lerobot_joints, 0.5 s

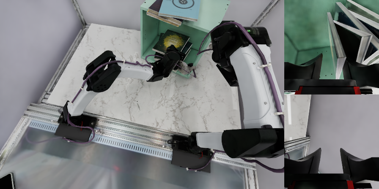R joints 12 82 90 -89 51 -20, 238 -396 304, 26 -74 -62, 34 -53 78, 51. L joints -54 135 96 23 -33 81, 468 -122 148, 92 -32 -24, -23 7 -97, 48. Camera -93 -68 717, 41 9 -91, 21 -98 0
{"right_j1.pos": 11.9, "right_j2.pos": 82.1, "right_j3.pos": 90.2, "right_j4.pos": -89.3, "right_j5.pos": 51.1, "right_j6.pos": -19.6, "right_grip.pos": 58, "left_j1.pos": -53.9, "left_j2.pos": 134.7, "left_j3.pos": 95.6, "left_j4.pos": 23.0, "left_j5.pos": -33.4, "left_j6.pos": 80.7, "left_grip.pos": 55}

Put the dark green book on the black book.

{"right_j1.pos": 11.9, "right_j2.pos": 82.1, "right_j3.pos": 90.2, "right_j4.pos": -89.3, "right_j5.pos": 51.1, "right_j6.pos": -19.6, "right_grip.pos": 57, "left_j1.pos": -53.6, "left_j2.pos": 131.9, "left_j3.pos": 105.9, "left_j4.pos": -7.9, "left_j5.pos": -29.2, "left_j6.pos": 71.0, "left_grip.pos": 56}
